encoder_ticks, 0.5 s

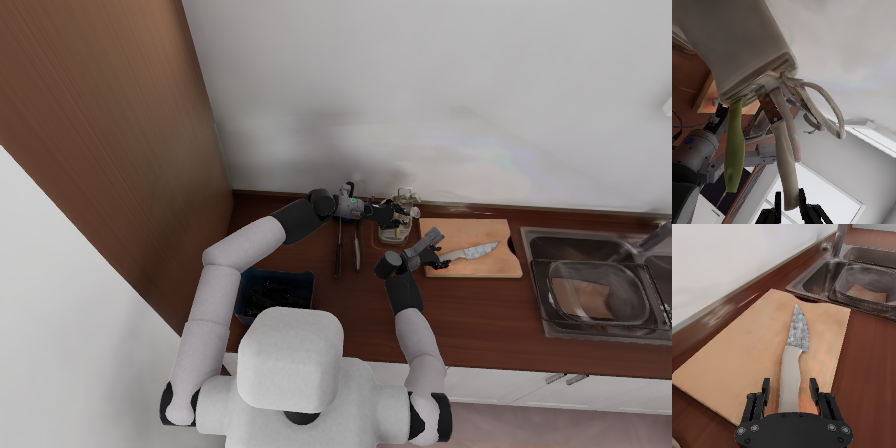R joints 32 16 -29 -61 51 2 -78, 574 -409 67, 42 -79 -43, -88 -47 0, 49. L joints -94 -3 116 -40 130 37 25, 553 -235 305, 8 -95 -30, 54 -21 82, 20. Camera -134 -42 1257, 56 0 -83, 5 -100 3
2411,2225,1723,1357,2628,2070,1163,49,983,2016,3364,1593,3531,2474,2337,20

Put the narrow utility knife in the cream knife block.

2411,2225,1723,1357,2628,2070,1163,50,951,2022,3405,1508,3572,2344,2251,16
